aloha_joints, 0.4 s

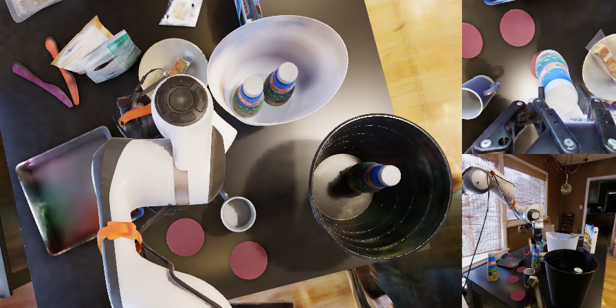R joints -1 22 3 -105 1 127 81, 636 33 208, -1 4 -100, 98 19 0, 42. Camera 519 -25 1153, 8 -3 -100, -2 -100 3
[-0.010, 0.379, 0.049, -1.833, 0.024, 2.212, 1.417, 0.50]

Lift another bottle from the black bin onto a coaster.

[0.027, 0.365, 0.014, -1.859, -0.015, 2.235, 1.463, 0.03]
